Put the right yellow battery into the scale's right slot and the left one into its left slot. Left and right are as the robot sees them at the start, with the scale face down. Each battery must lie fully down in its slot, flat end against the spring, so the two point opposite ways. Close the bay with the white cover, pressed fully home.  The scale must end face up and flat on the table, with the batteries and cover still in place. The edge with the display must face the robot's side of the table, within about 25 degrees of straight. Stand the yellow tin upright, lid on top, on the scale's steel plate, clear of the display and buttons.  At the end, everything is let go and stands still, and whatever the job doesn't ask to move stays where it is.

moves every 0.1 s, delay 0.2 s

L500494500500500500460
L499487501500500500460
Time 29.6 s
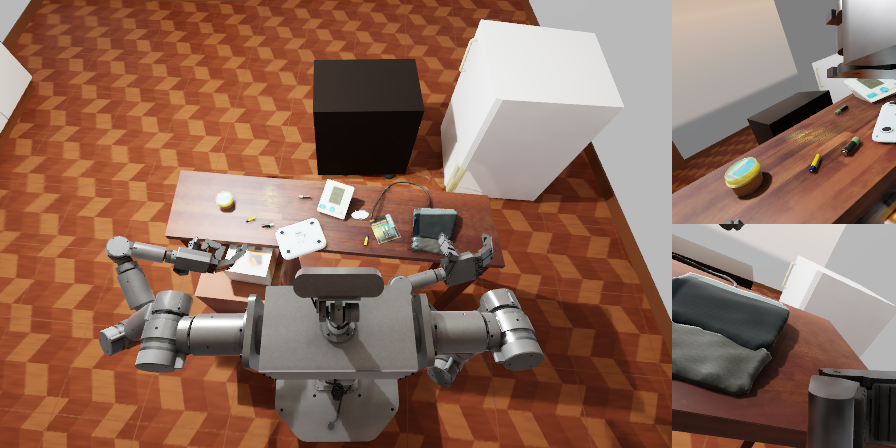C562 R609781381500535594404473510124e590782289 L392779377498535593600501502129e357765301

L503484510495495497476e487488504
L507484519489491494472e487485509
L504490513494495496510
L500496504
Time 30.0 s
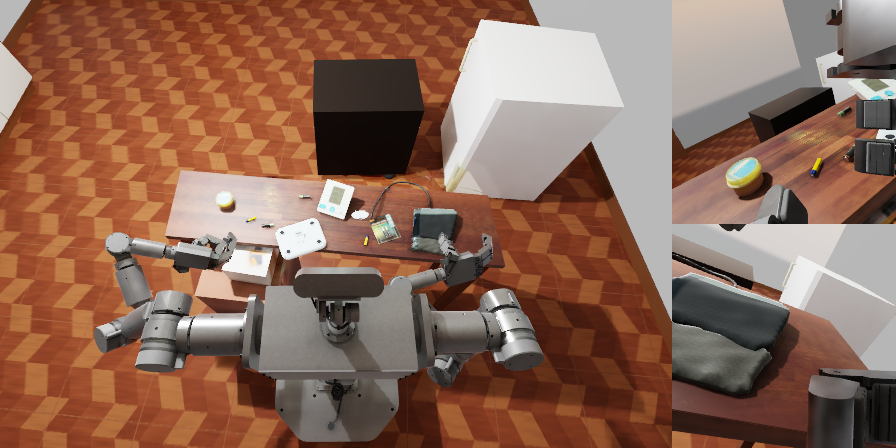C562 R609781381500535594404473510123e590782289 L394773381494545589600497508055e354763303

L498499501
L498499501
hold
L497501506499497498500e502501502
L493505518495491496500e507503508
L489510532490484493500e513505516
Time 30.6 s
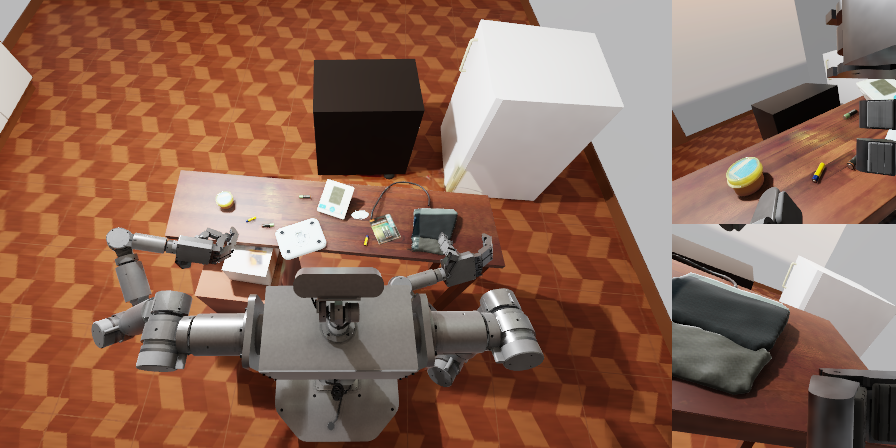C562 R609781381500535594404473510123e590782289 L394773382493546589599496511057e355762306

L488516542485480490500e520506523
L493522546481478487500e525505529
L503526546478479485500e529503533
L515529542476482484500e531498535
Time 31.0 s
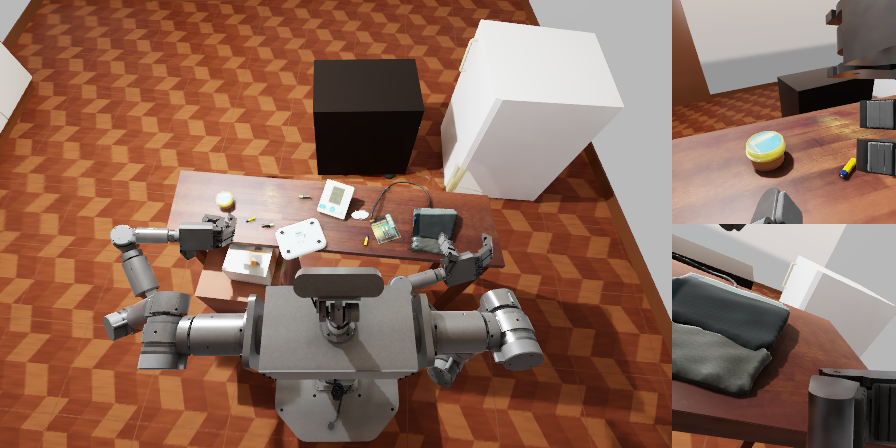C562 R609781381500535594404473510123e590782289 L389779396479563574593489536057e360763312

L528528535475486485500e531495535
L536525526476491488500e530492533
L538518519479495490500e526490528
L534512512484497493500e520491521
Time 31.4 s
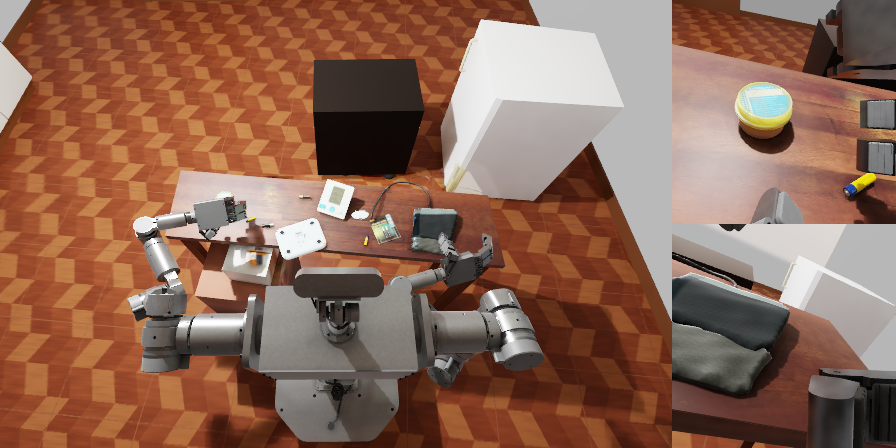C562 R609781381500535594404473510123e590782289 L400793414483592535576490564057e374762328

L521505506491498496500e512495511
L507502503497499498500e504498504
hold
hold
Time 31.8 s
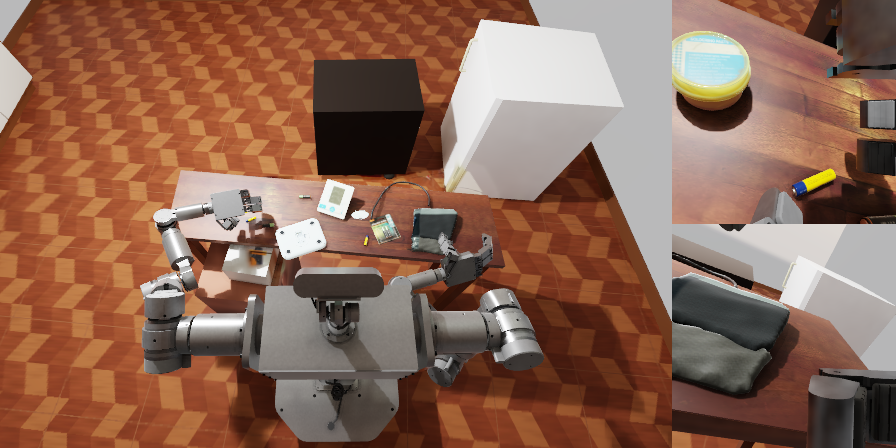C562 R609781381500535594404473510123e590782289 L410796417490598519574494567057e380760335

hold
hold
L502508500e501501500
L508523501e505501501
L510525500e506501501
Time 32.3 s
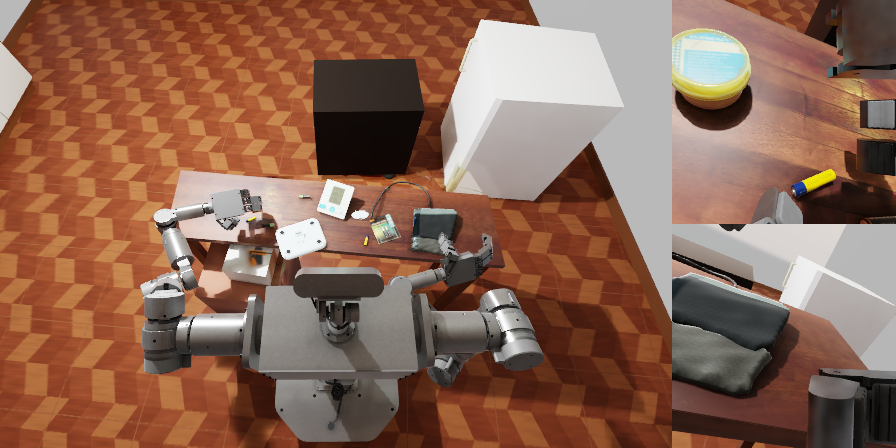C562 R609781381500535594404473510123e590782289 L409797417489597520573494568057e381759335

L506512499e503501500
L501502500
hold
hold
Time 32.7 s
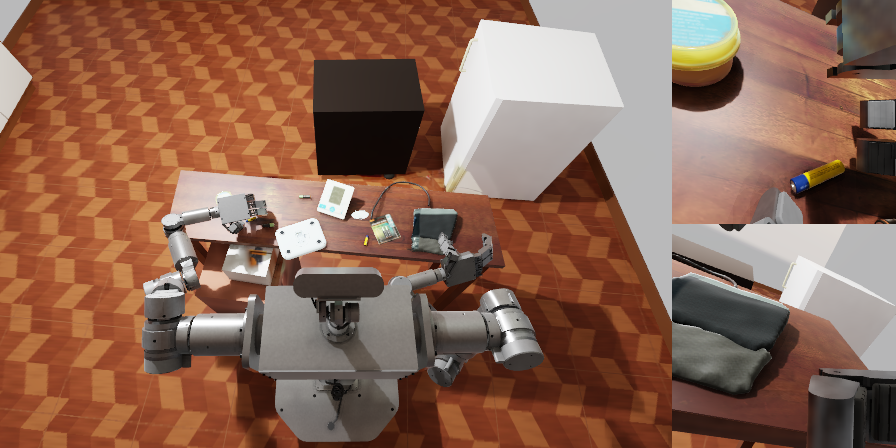C562 R609781381500535594404473510123e590782289 L412804417490598519574495568057e382760335

hold
L500501500
L500502500
L499502500
L499502500
L500503500
L501502500
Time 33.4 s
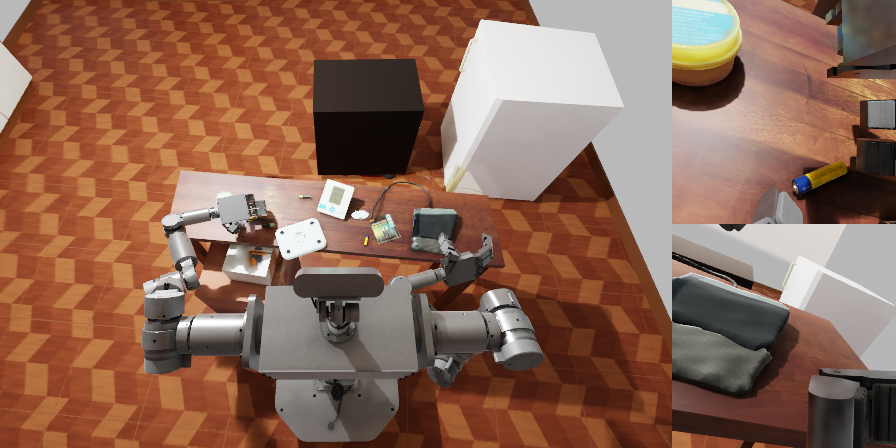C562 R609781381500535594404473510123e590782289 L412804417490598519573494568057e382760335

L500502500
L500503500
L500502500
hold
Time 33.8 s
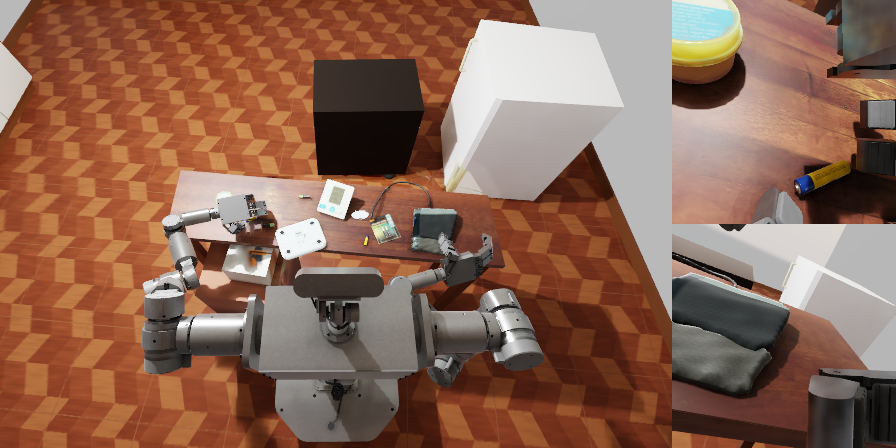C562 R609781381500535594404473510123e590782289 L412805417490598519573494568057e382759335

hold
L500499499
hold
hold
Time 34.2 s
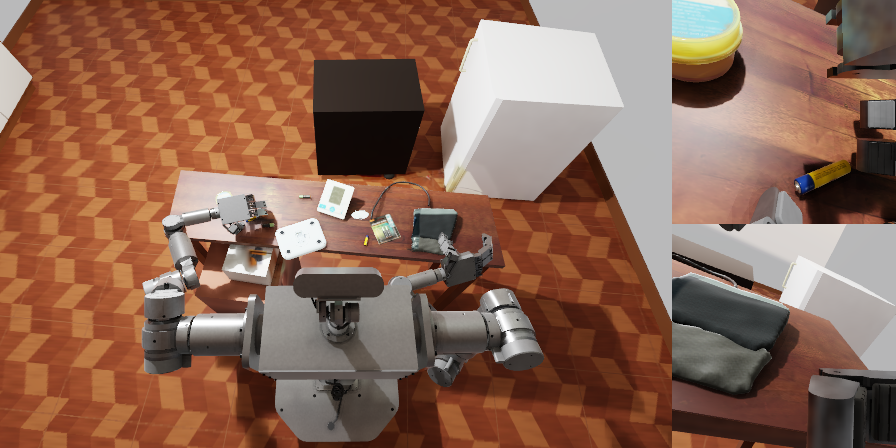C562 R609781381500535594404473510123e590782289 L412805417490598519573494568057e382759336

hold
hold
L501501500500501500496
L502501500500503500500
L501501500
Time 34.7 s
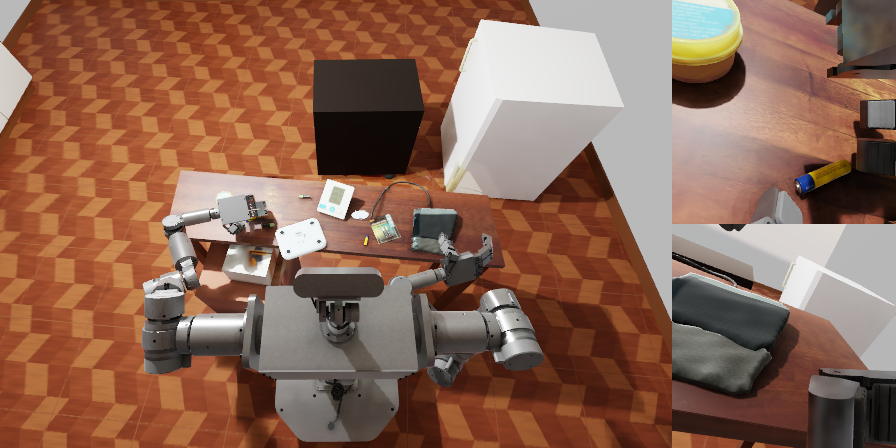C562 R609781381500535594404473510123e590782289 L412805417490598519574494567057e382759336

L500502500
L500502500500500500492
L500502500500500500492
L500502500
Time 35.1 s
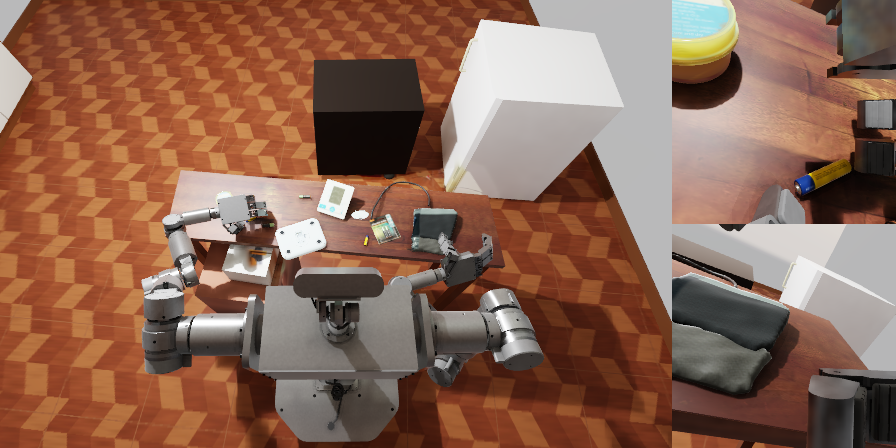C562 R609781381500535594404473510123e590782289 L412806417490598520575494566043e382758337

L500502500500500500496
L500501500500500500489
L500500500500500500494
hold
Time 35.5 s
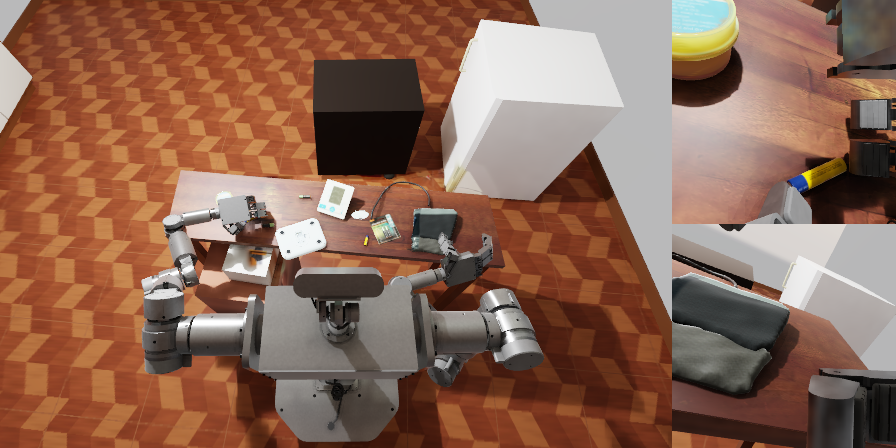C562 R609781381500535594404473510123e590782289 L412807417490598520575494566033e382757337

hold
hold
hold
hold
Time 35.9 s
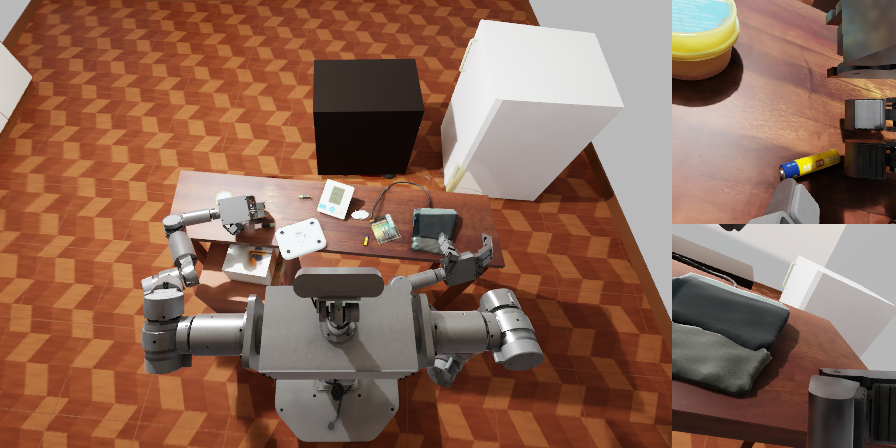C562 R609781381500535594404473510123e590782289 L412807417490598520575494566033e382757337

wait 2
L500498500
L500496500
L500492501
L500488500
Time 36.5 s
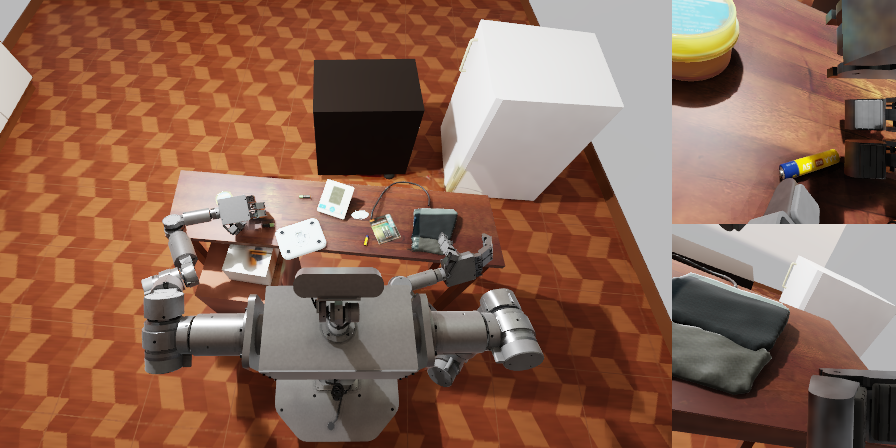C562 R609781381500535594404473510123e590782289 L412806417490598520575494566033e382759336

L511484495499492500500
L522482489498484500500
L525483486499483500500
L525484486498483500500
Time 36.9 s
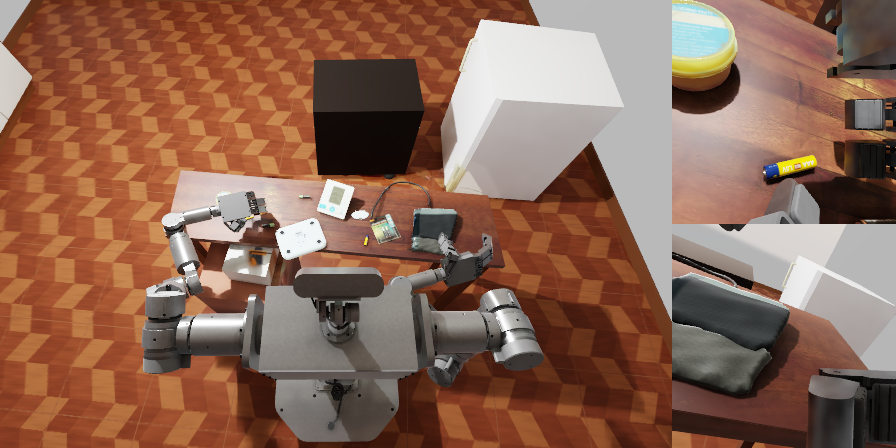C562 R609781381500535594404473510123e590782289 L416800416488598517569496573032e385764330

L515492493499490500500
L503500498
hold
hold
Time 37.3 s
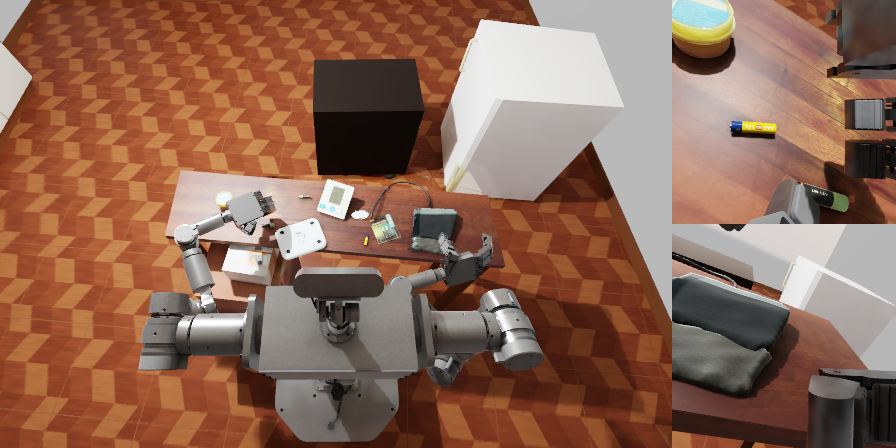C562 R609781381500535594404473510123e590782289 L424794412486598512554497584032e395775317

hold
L500494500500500500526
L500488500500500500526
L491486503501506500511
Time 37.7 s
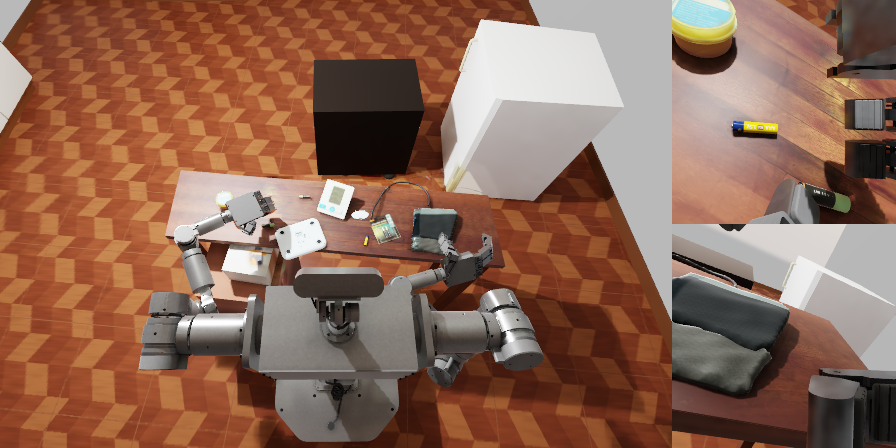C562 R609781381500535594404473510123e590782289 L424794412486598512554497584047e394774318

L481485506502512500500
L487490504501507500500
L497496502
hold
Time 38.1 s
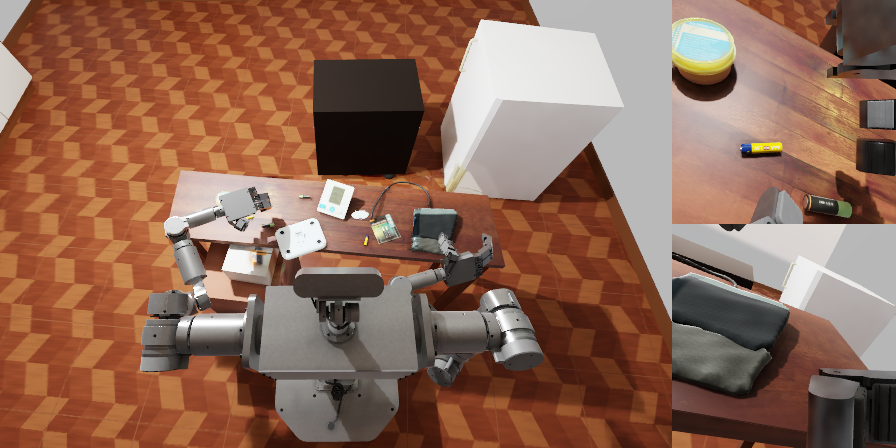C562 R609781381500535594404473510123e590782289 L418788414487598515562496579056e389771323

hold
L497502501500500501500e500499501
L488507505500500503500e499496506
L479513510500501504500e498492513
L474515512499502505500e497487519
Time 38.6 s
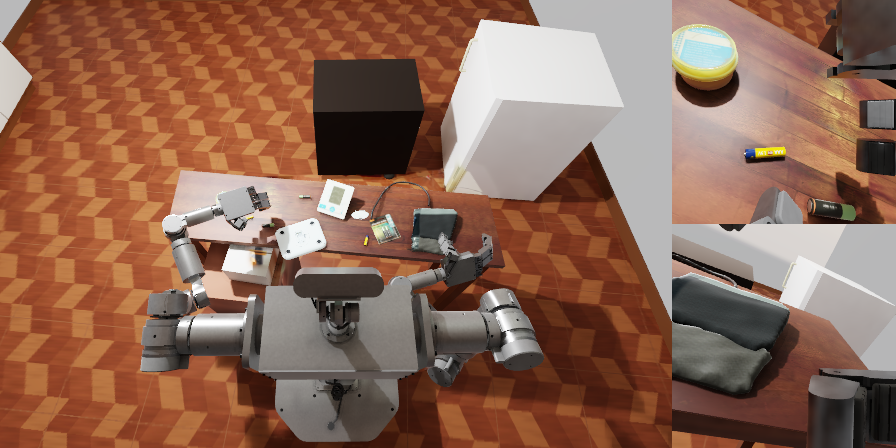C562 R609781381500535594404473510123e590782289 L417790414485598515562497578056e388769326

L474515510499503504500e496484522
L478514506499505502500e496482522
L486509503499507500500e496480523
L494504500500509498500e496479522
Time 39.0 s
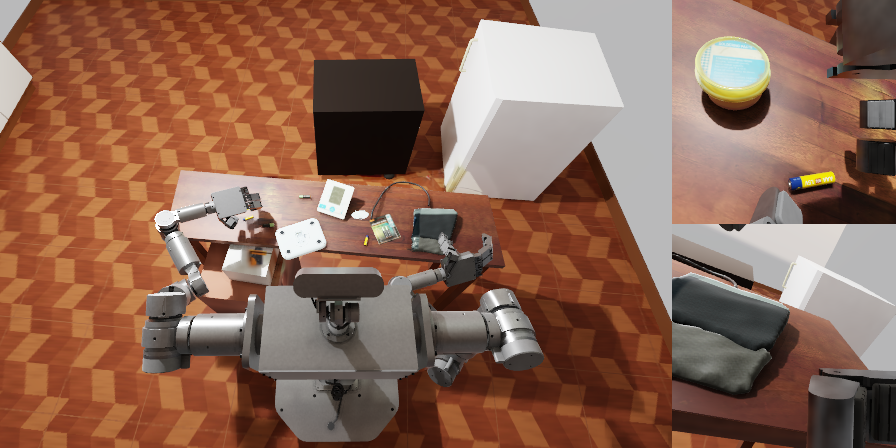C562 R609781381500535594404473510123e590782289 L406797418480597515566502575056e387763334

L502499498501510496500e496479519
L507495496502509495500e496482515
L507493496502507495500e498487511
L505495498501504497500e498491507
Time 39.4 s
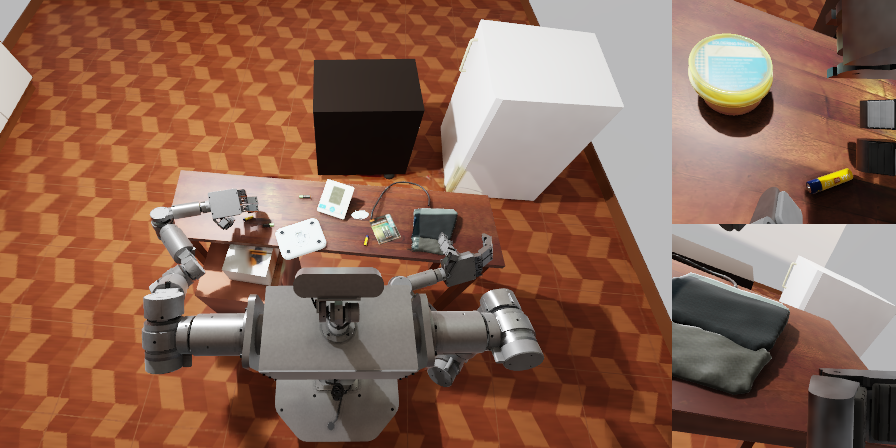C562 R609781381500535594404473510123e590782289 L405798418486597519575498566057e385755341

L502497500e499497503
hold
hold
hold
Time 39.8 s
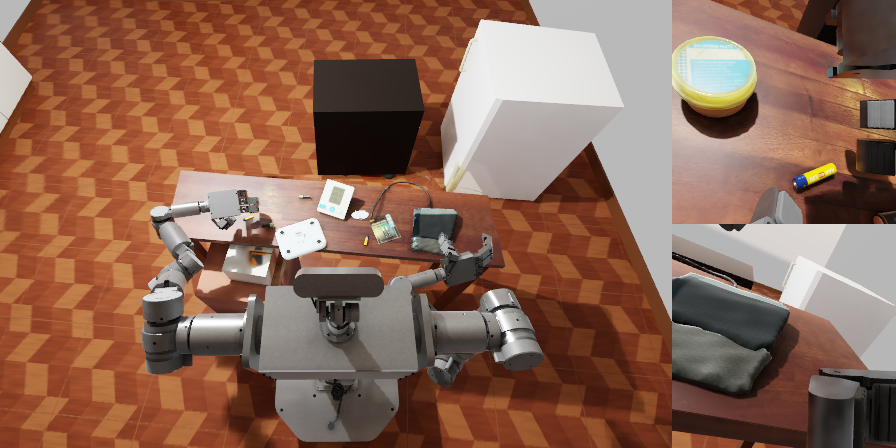C562 R609781381500535594404473510123e590782289 L406796417490597521578495562057e384752344

hold
L500494500500500500535
L500488500500500500535
L496486499497497507514
L492486499494494514500
L496492500497497508500
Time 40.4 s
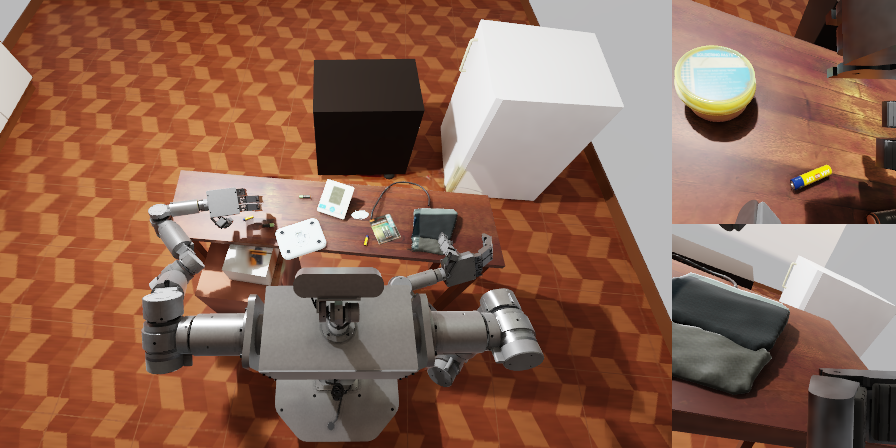C562 R609781381500535594404473510123e590782289 L405792417486597518577500564090e386753344

hold
hold
hold
L497502500499499503500e499501499
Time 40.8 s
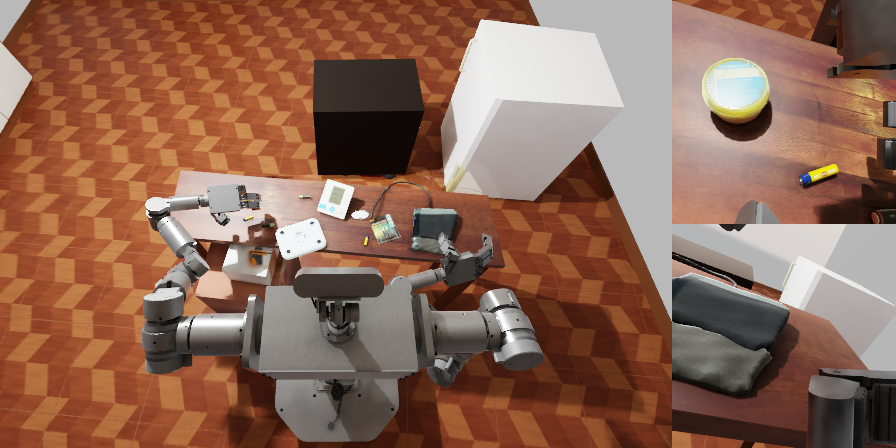C562 R609781381500535594404473510123e590782289 L405790417479597514575507566090e388755343

L488504499495497511500e496501497
L479503498492494518500e492501496
L477500498492491520500e490501495
L482498499494492518500e490501495
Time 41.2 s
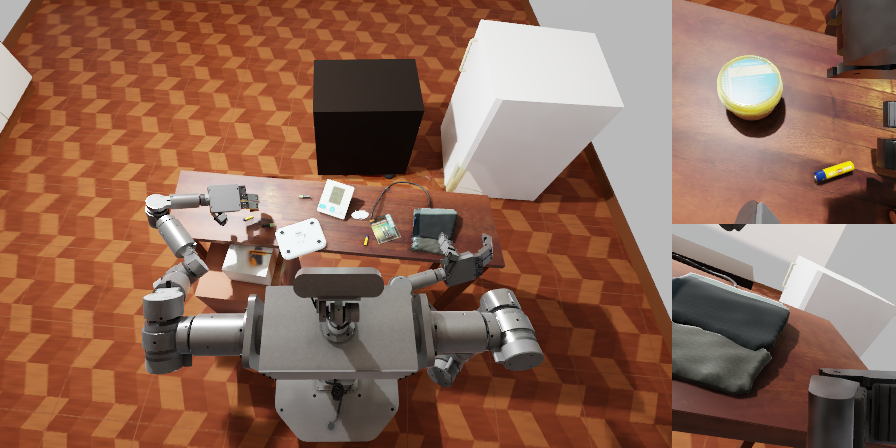C562 R609781381500535594404473510123e590782289 L400791416464593505569523568090e387755342

L489497500497495512500e493500497
L496498501500498504500e497500499
hold
hold
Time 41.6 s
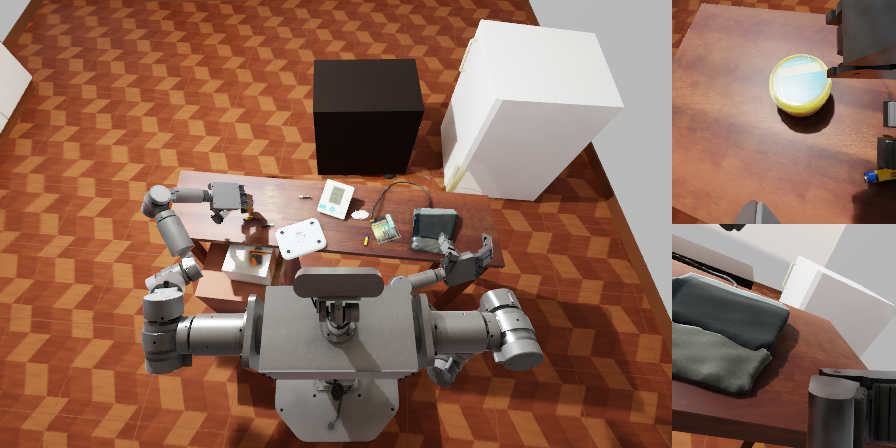C562 R609781381500535594404473510123e590782289 L395790415448585496558539572090e384755341

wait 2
L500507500e500502499
L500519501e501505496
L501521501e502505496
L500510500e501502498
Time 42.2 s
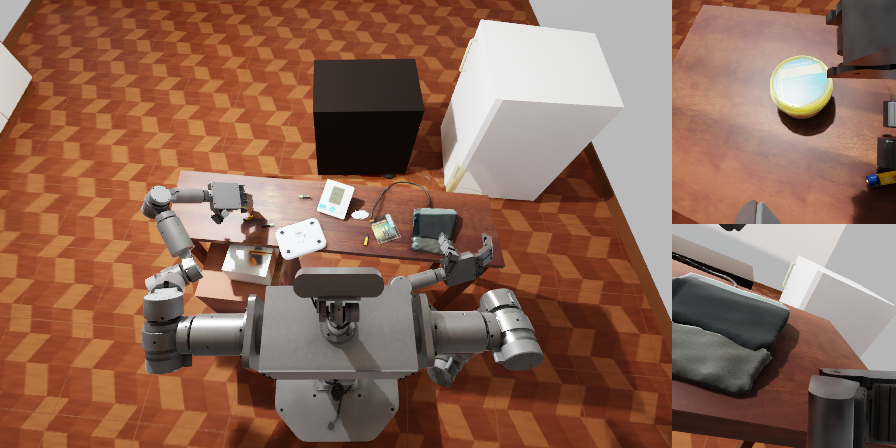C562 R609781381500535594404473510123e590782289 L394793416448585497558538572091e384756340

hold
hold
hold
hold
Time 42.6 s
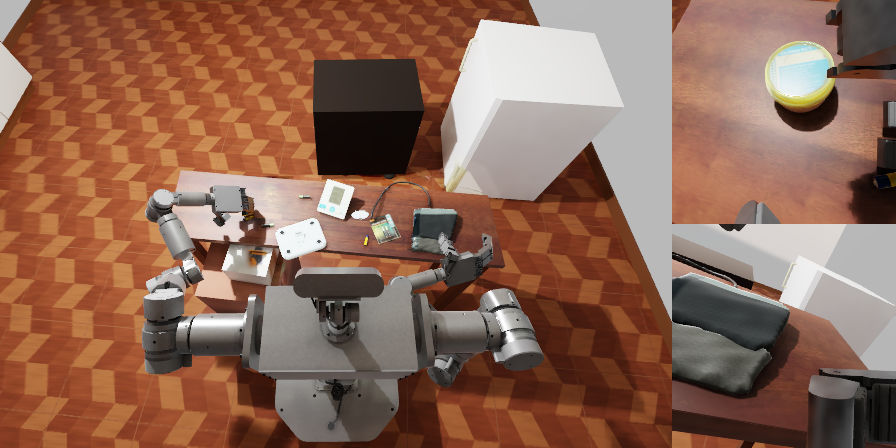C562 R609781381500535594404473510123e590782289 L395796416448585496558538572091e384757339

L500501500
L500502500
L500502500
L501502500
L500502500
L500502500
L500502500
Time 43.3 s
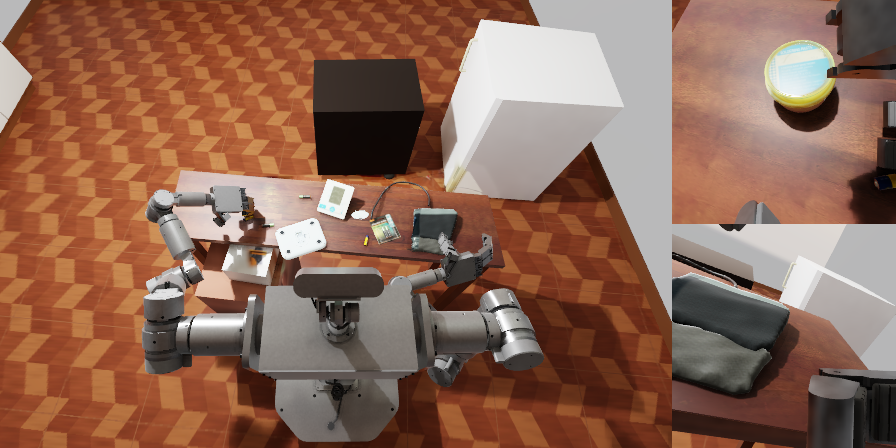C562 R609781381500535594404473510123e590782289 L395797416448585496558538572091e384757339

L500503500
L500503500
L500502500
L500502500
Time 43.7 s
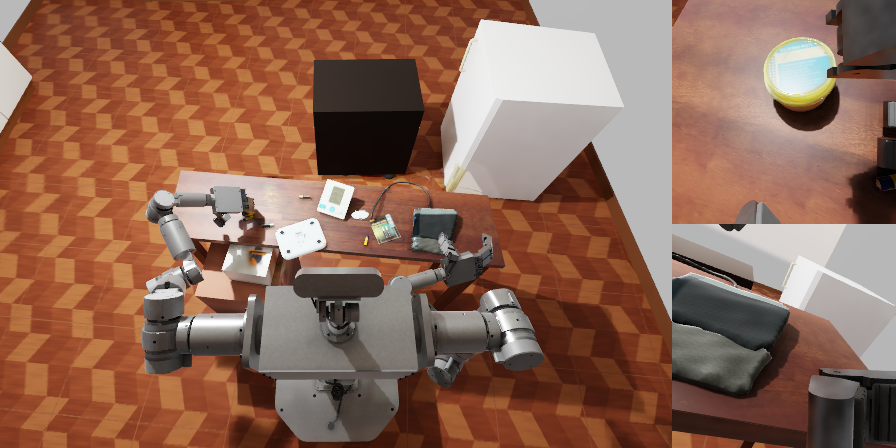C562 R609781381500535594404473510123e590782289 L394798416448585496558538572091e384757339

L500502500
L500503500
L501503500
L500500500
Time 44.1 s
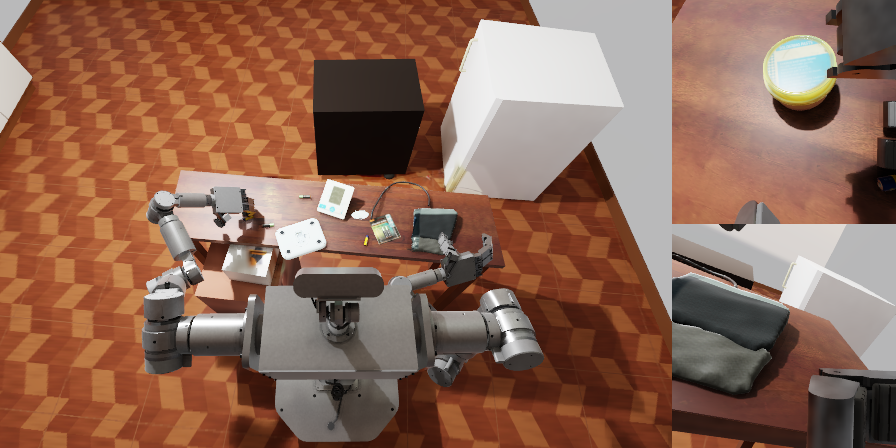C562 R609781381500535594404473510123e590782289 L395798416448586496558538572090e384757339

L500500500
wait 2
L500500498
L501499497
L502499495
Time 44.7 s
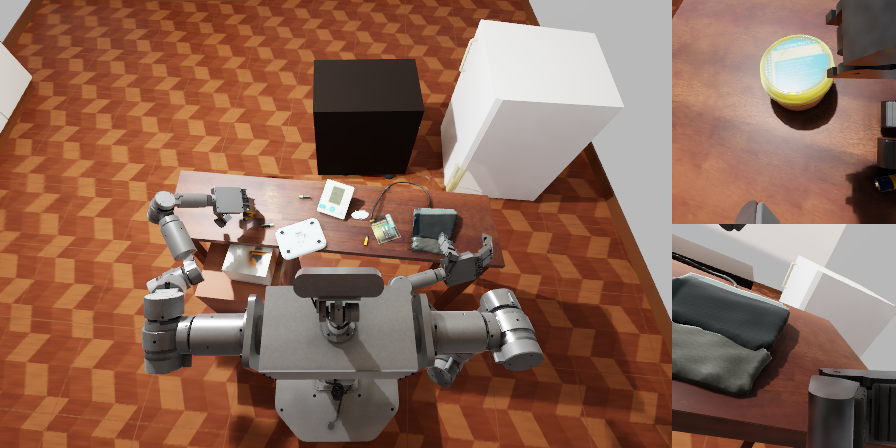C562 R609781381500535594404473510123e590782289 L395799416448586497558538572090e385758338

L503500493
L504501492
L504501491
L503500491
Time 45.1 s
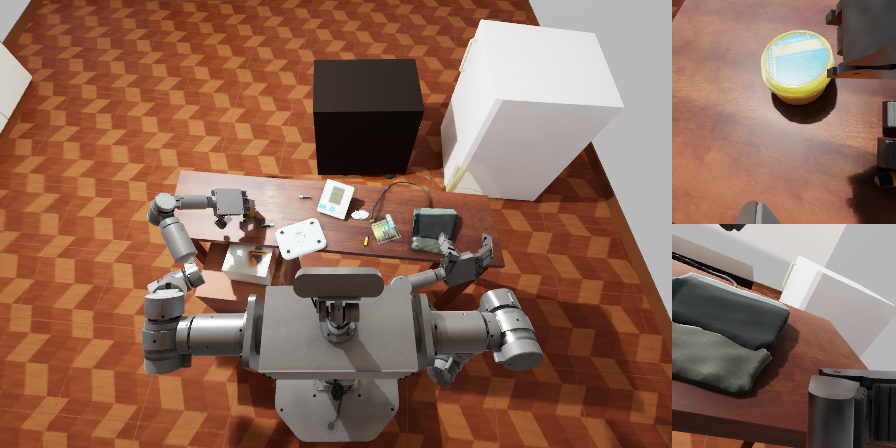C562 R609781381500535594404473510123e590782289 L396798414448585497557538573090e385760337

L503501492
L503501494
L502500496
L500496500
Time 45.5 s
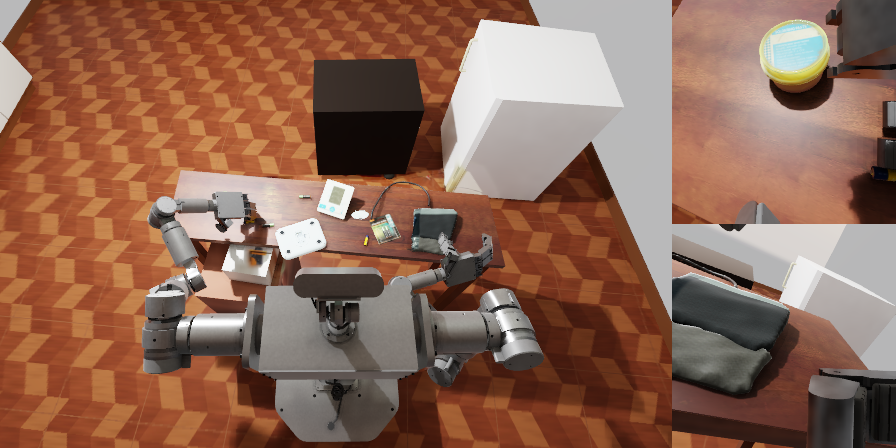C562 R609781381500535594404473510123e590782289 L397798411448585497557538573090e386762334

L499493502
L499485502
L500479500
L500476500500500500467
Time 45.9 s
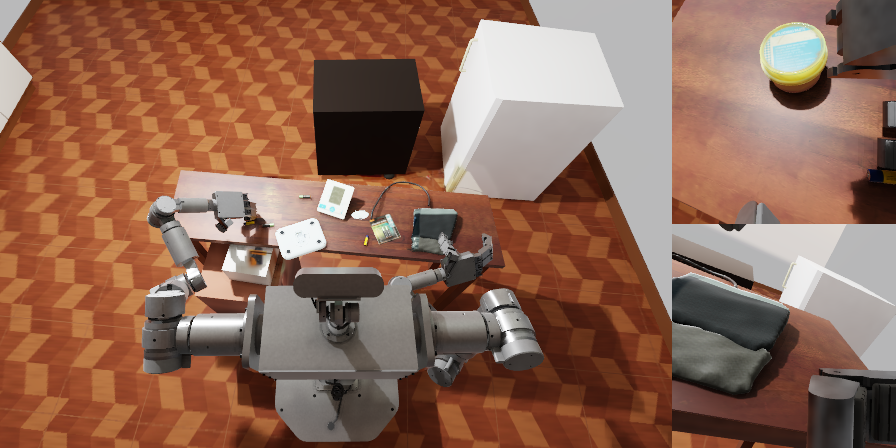C562 R609781381500535594404473510123e590782289 L397796410448585496558538572091e386761335

L500475501500500500467
L500485501501500500509
L500497500
hold
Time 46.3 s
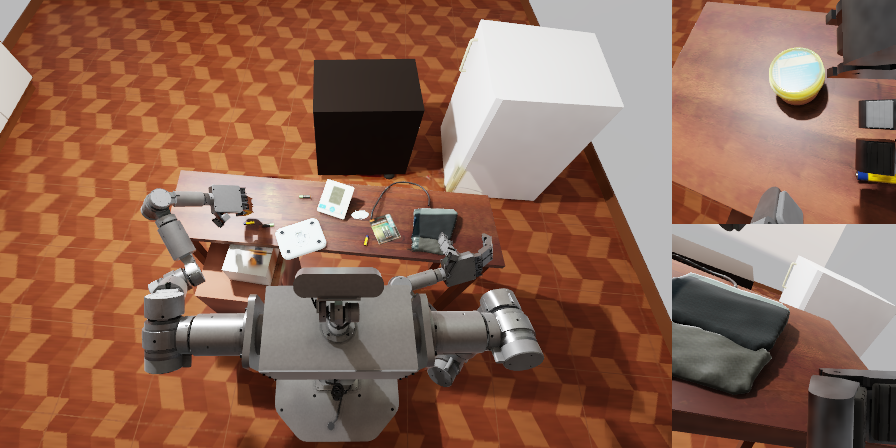C562 R609781381500535594404473510123e590782289 L397787411448585496557538573055e385759338

hold
hold
L501503497500493500509
L502505495500487500509
L501505496500492500500
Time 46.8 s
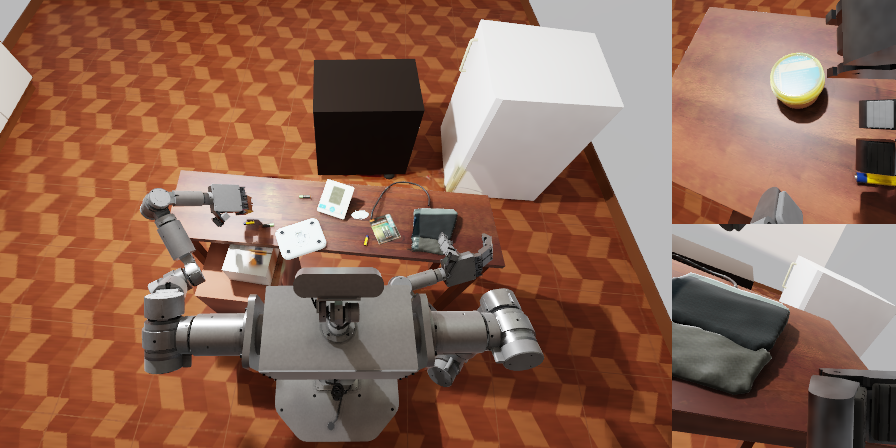C562 R609781381500535594404473510123e590782289 L397786410449586494554538575060e386760337

L501504496501492500509
L501504496501489499508
L501505496500491499500
L501505496500491500509
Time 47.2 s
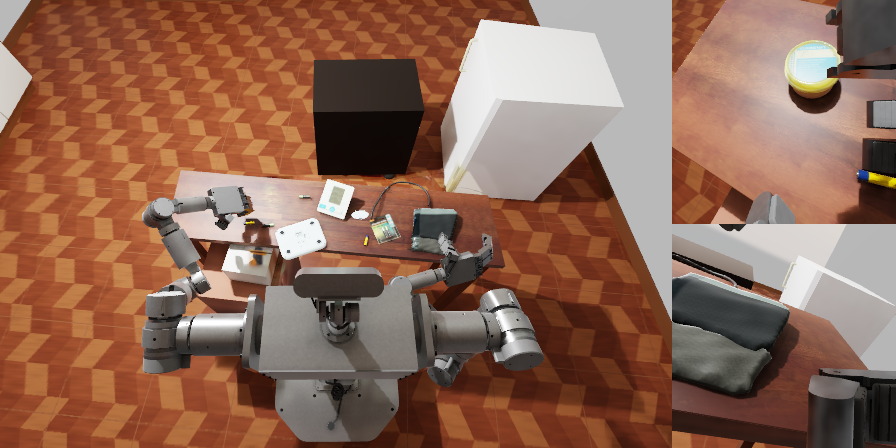C562 R609781381500535594404473510123e590782289 L398788408451586487542537583069e390765332

L501504496500491500509
L501504496500492500500
L501504497501493500500
L501504497500494500509
